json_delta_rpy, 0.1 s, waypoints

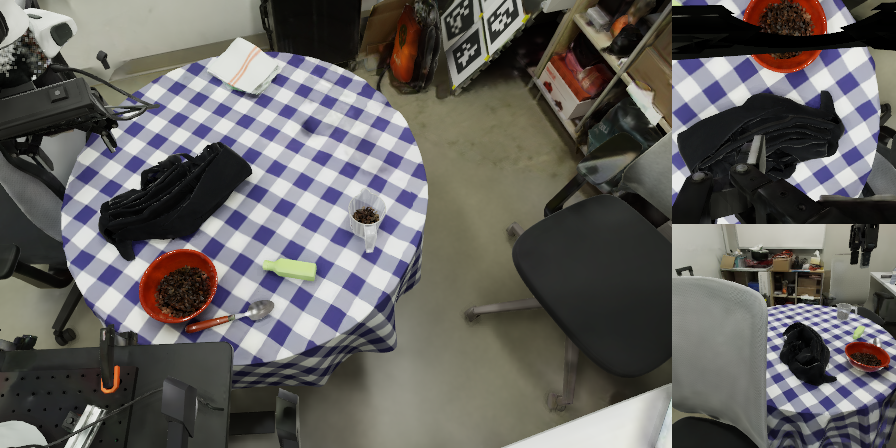R 425 -133 376, -10 0 -99, -36 93 4, 87. Camera 11 -503 921, 46 -2 -89, -5 -100 0

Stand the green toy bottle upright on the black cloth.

{"arm": {"position": {"x": -0.7, "y": -51.6, "z": -50.6}, "rotation": {"roll": -3.5, "pitch": 6.9, "yaw": 10.6}}}
